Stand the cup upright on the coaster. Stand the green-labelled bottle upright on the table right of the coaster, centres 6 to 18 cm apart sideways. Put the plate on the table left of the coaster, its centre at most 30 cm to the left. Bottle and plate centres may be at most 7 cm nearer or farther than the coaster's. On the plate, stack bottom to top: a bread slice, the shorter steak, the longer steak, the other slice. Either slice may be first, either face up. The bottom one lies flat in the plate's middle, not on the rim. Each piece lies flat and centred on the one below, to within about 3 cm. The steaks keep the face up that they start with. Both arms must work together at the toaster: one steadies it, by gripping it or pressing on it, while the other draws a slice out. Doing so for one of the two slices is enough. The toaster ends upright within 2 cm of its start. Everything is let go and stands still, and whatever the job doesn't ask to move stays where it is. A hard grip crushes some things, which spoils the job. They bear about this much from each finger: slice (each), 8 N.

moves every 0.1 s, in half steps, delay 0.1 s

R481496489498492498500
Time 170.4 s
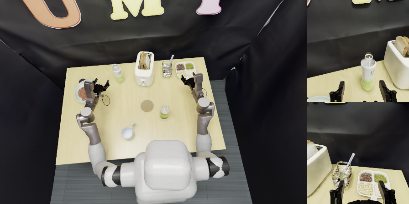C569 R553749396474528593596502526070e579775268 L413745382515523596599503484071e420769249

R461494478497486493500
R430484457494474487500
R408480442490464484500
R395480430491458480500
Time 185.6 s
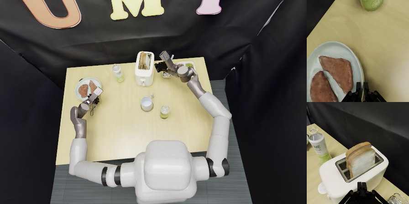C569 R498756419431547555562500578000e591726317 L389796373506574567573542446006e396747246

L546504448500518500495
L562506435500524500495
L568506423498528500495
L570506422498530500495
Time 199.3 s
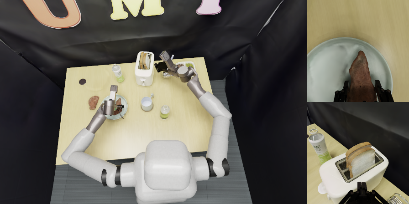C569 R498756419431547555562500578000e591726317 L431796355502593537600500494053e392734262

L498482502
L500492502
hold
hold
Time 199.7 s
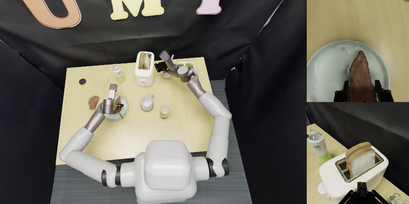C569 R498756419431547555562500578000e591726317 L431794356502593538600500494053e390730261

L483498489
L467498479
L435500460
L419500447500498500490
L399500434
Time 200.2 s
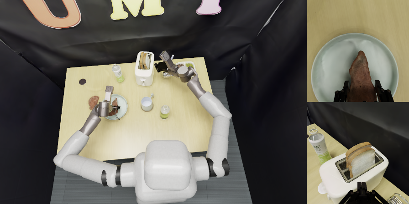C569 R498756419431547555562500578000e591726317 L421794349503592538600500494053e386724253

L393500431500496502490
L388500427499494504490
L388500427498494502490
L388504425
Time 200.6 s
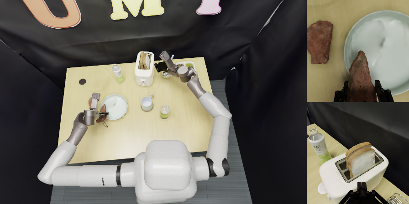C569 R498756419431547555562500578000e591726317 L398794334502592539600499496053e383707236

L386506424498496502490
L410530440497496504490
L436552456497496504490
L476560474
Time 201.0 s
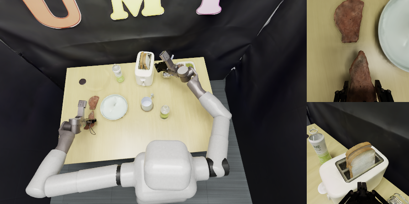C569 R498756419431547555562500578000e591726317 L383798325500592539600501498053e383699230

L490554486
L501538496
L500522498
L498508500500500500514
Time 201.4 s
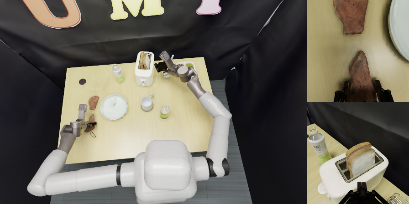C569 R498756419431547555562500578000e591726317 L382806324500593538600501498053e383700231

L498504500500500500513
L498502500500500500511
hold
hold
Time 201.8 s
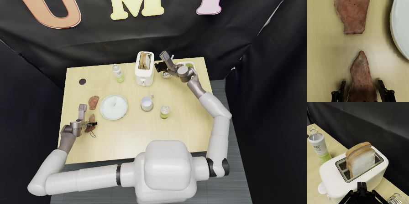C569 R498756419431547555562500578000e590726317 L382806324500593538600501498065e383700231

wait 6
R486512510 L500480500
R475524520 L500458500
R459542528 L516426517504500501500
R455550534 L530408531506500501500
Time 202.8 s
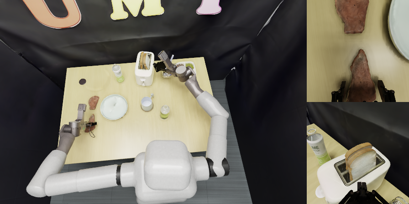C569 R493760422431547555562500579000e585726319 L383800323500593537600500499065e383699230

R464546523 L562420560512502500500
R480536515 L585440580516502500500
R495520509 L606456587516504498500
R500510502 L608458589517506496500
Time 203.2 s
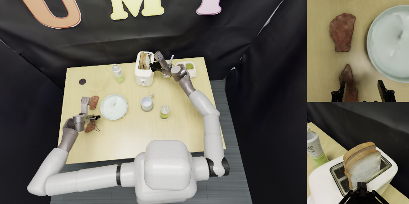C569 R488767426431547555562500578000e576727320 L396788336499589545600501499065e383703233

L606456589519506497500
L604456586518504499500
L607456585516504498500
L608456587517504496500
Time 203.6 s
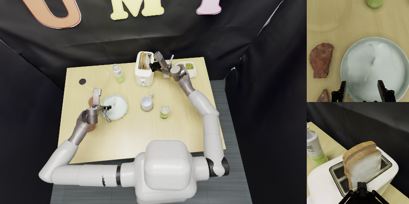C569 R488767426431547555562500579000e575727320 L416781353501584554600501497065e384717246

L606456589517504496460
L602456586516504498460
L605458584516504498471e551564593
L605460582516504498490e559556592
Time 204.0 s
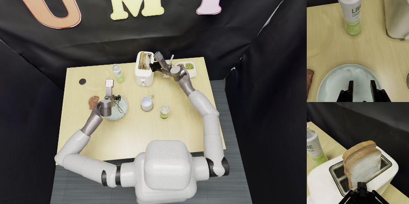C569 R488767426431547555562500579000e575727320 L436773370502577563600501495026e391730263

L603458584517502496500
L601458584516502498500
L601462584514504498500
L600462586514504498500
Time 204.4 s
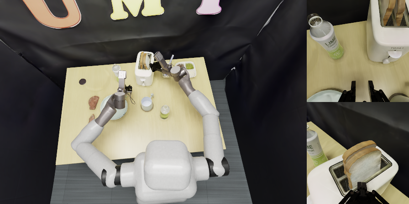C569 R488767426431547555562500578000e575727320 L456766387504570571600501494025e404737281

L587470596512502498500
L579480605510502500500
L545500602
L523512592
